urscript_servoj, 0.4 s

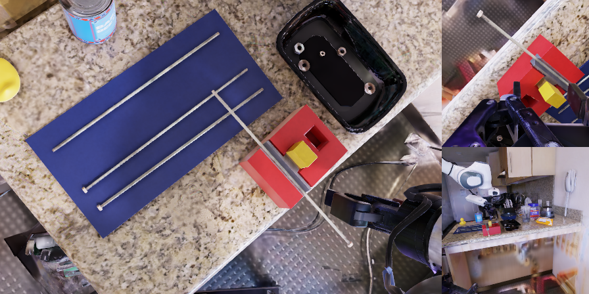R joints -16 -26 -2 -143 19 125 -21, 441 -84 147, 23 21 -95, 11 96 24, 56. Camera 455 200 708, 10 -19 -98, -2 -98 19
servoj([-0.2751, -0.4513, -0.0395, -2.4883, 0.3358, 2.1852, -0.3609])
rq_move(94)

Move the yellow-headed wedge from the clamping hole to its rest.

servoj([-0.1685, -0.1694, 0.0467, -2.1678, 0.0318, 2.0067, -0.8811])
rq_move(95)
